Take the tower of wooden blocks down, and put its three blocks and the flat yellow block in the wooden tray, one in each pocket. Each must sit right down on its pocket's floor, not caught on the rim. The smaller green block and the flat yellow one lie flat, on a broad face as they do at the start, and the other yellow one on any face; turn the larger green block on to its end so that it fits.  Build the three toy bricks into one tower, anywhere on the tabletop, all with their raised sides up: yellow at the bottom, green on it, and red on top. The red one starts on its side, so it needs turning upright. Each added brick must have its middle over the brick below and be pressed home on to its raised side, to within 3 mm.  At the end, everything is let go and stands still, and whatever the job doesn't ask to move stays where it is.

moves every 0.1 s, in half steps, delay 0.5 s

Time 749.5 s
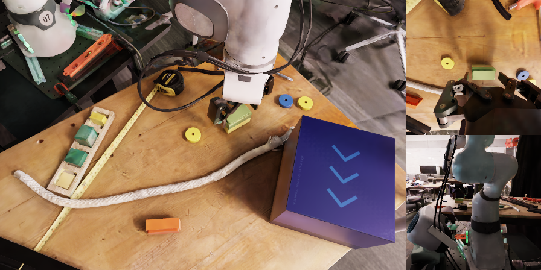C562 R523640336500600499584500554082e435514392

R410490372504532496500
R415494375504532496500
R421498375504530496500
R424502372504530496500
R430506375504528496500
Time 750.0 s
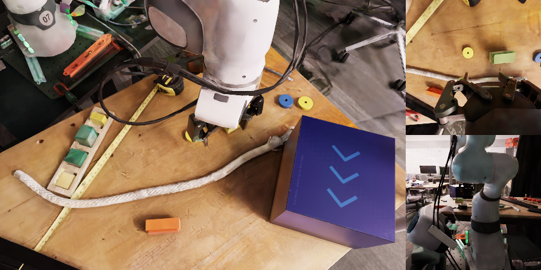C562 R510633315498600498592502539082e432513388

R434510379504526496500
R450522400504520496500
R464534420504514496500
R484544451504508496500
R500546475
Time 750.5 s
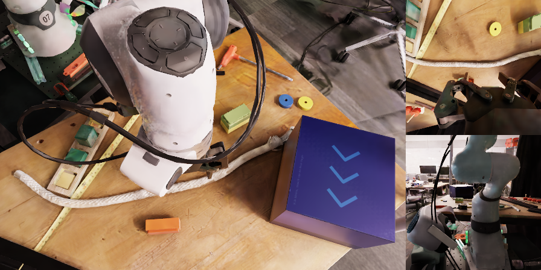C562 R492631290499600498598502518082e429515381

R508534489
R511520494
R508510494
R507504496501498496500
R508504497501498496500
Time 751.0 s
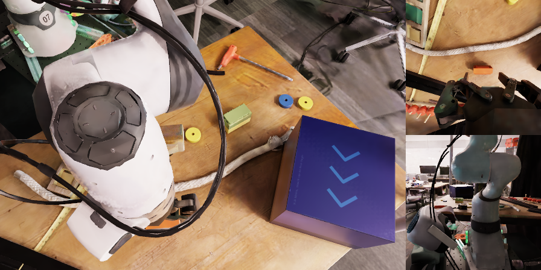C562 R483635277498600499600502506082e429520373

R506504497501498496500
R504506499
R503506497
R500504497
hold
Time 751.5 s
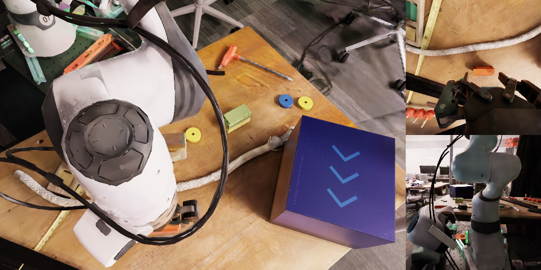C562 R483637276498600499600502506082e431522372

hold
hold
hold
hold
hold
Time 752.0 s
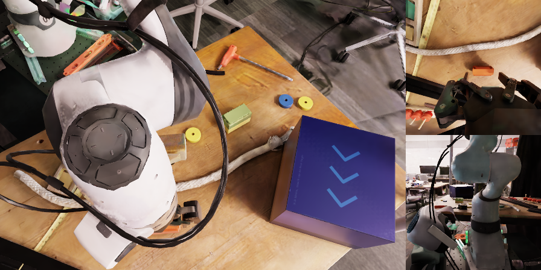C562 R484638276499600500600501507082e431523372

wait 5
R501512501
R501526501
R501538501
R501546501
R501540501
R501532501
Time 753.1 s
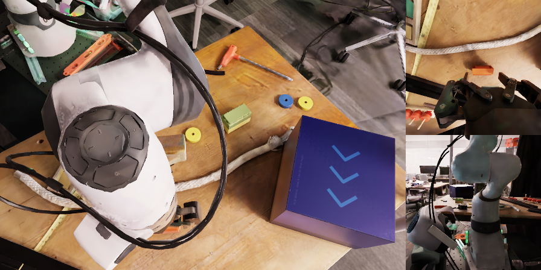C562 R484638276500600500600500507082e431523371

R501518501
R501508501
hold
hold
hold
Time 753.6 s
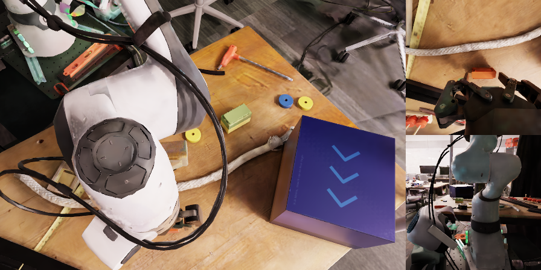C562 R484645276499600500600501507082e432525370

R501500501501498499460
R500498500501498499460
R500498500500498500460
R500498500500500500460
R499500501500500500460
R499500501500500500460
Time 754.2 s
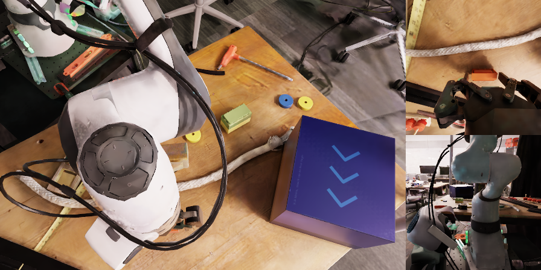C562 R485645276500600500600500507079e432526370

R499484501500500500460
R500468500
R495444520500498500490
R488422541500494500490
R471430592501488501490
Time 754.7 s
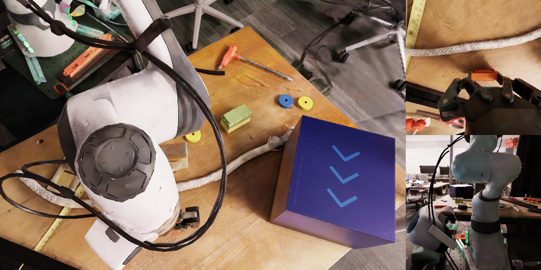C562 R485645276500600500600500508064e432526370

R456446639504484504490
R442468673503480506490
R435484686500480506490
R431492687499478504490
R428494684499478504490
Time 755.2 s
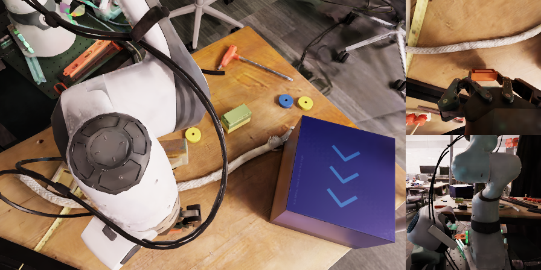C562 R486639277503600499599498510064e430521373

R434502659497482503490
R440508635497486500490
R454520592497490500490
R465530558497494500490
R476532530
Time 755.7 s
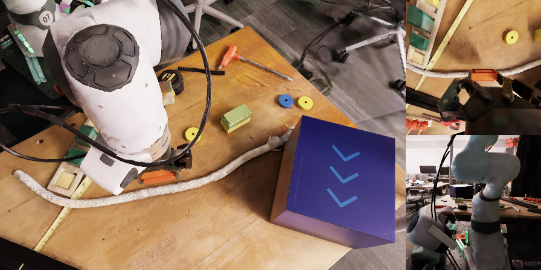C562 R480637305500600502598499522064e422508385

R486530514
R490524507
R494522503
R497516503
R499512501
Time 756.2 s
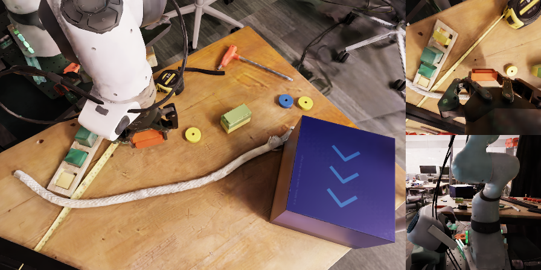C562 R473642322501600501596499528064e415502393

R499508501
R499504501
R499504501
R499504501
R499504501
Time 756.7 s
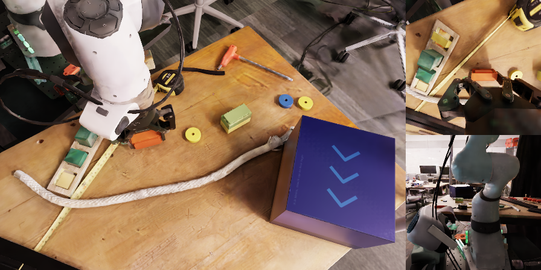C562 R472645323500600501596499529064e416503392

R499504501
hold
hold
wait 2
R499500501499500501518
R499500501499500501518
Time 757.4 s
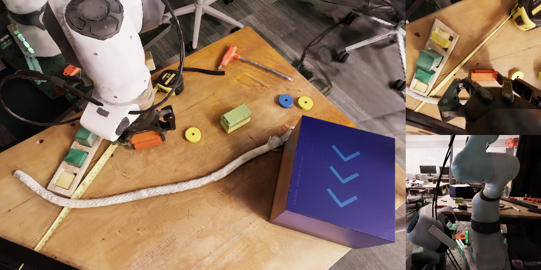C562 R472645323500600501596499529064e416503392

R499500501499500501518
R497498500500502500512
R497498497500502500505
R497498497
hold
hold
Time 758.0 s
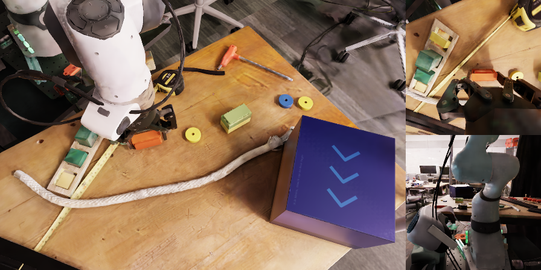C562 R472646323500600501596499529078e417503392

hold
hold
hold
hold
hold
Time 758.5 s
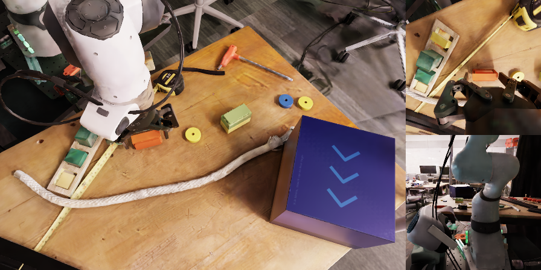C562 R472646323500600501596500529082e417503392

hold
R501496501509500503500
R501494501514500506500
R500492503531500511500
R501490499545498514500
R503492494560496516500
R507496490568496519500
R511506489574494519500
R515514487577494519500
R517522486572494518500
R517526486568494516500
R517526486558494512500
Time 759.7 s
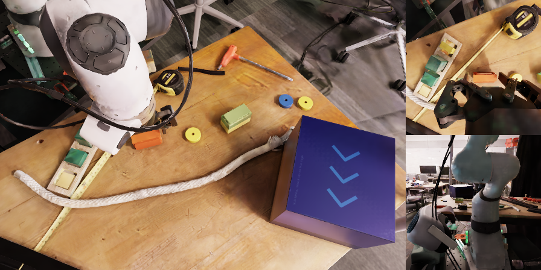C562 R469641326491595531596501526082e421509385

R518522487551496511500
R515516487538496507500
R514510489530496504500
R513504490520498500500
R511500491514498500500
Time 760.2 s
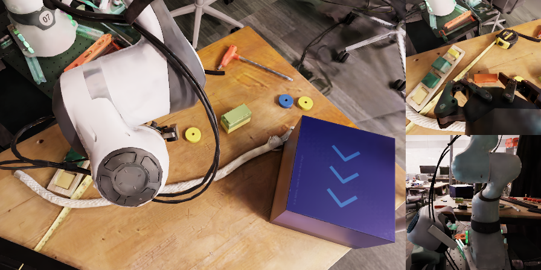C562 R469642327481575563596502528082e430523371

R508498494510498498500
R506496497508498497500
R504496499508500497500
R503500497506500497500
hold
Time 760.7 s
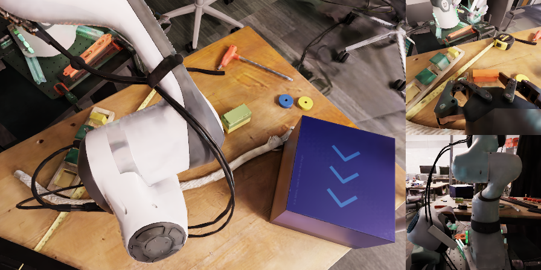C562 R471645326477564573596502529082e434537362

hold
hold
hold
hold
hold
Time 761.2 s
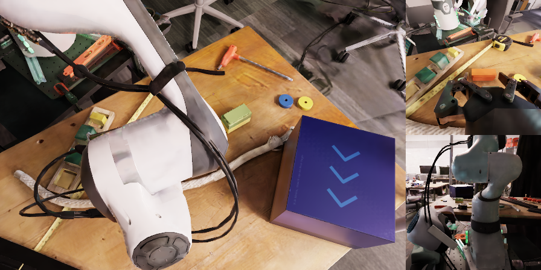C562 R471644325477562575596500529082e434539360

hold
hold
hold
hold
hold
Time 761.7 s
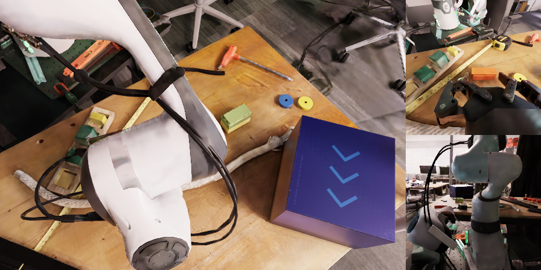C562 R472644325477561576596499529082e434540360

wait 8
R496498501500500500460
R496498501500500500460
R496498501500500500460
R496500501500500500460
R497500503500500500460
R499500501500500500460
R503484500500500500460
R504466499
R523444503484498493490
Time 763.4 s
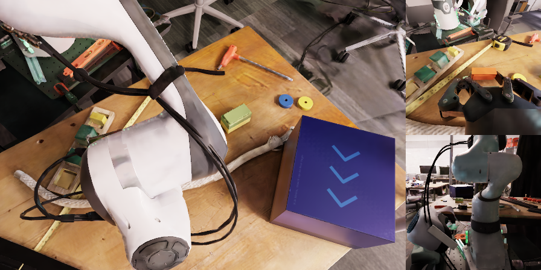C562 R471644325477562575596500529064e434540360

R538426507472496486490
R564432515452492478490
R579444522436490471490
R584458532426488470490
R578468537422488468490
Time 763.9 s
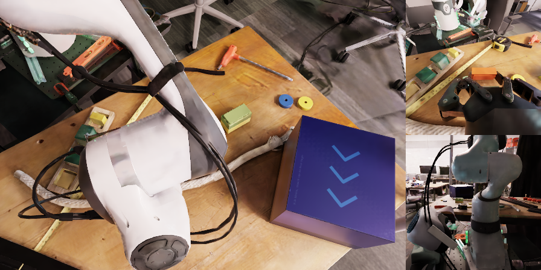C562 R472641325477562575596499529064e433535363

R572474538422490468490
R570476535421490467490
R568474531422490465490
R572472529422490465490
R575470529425488465490
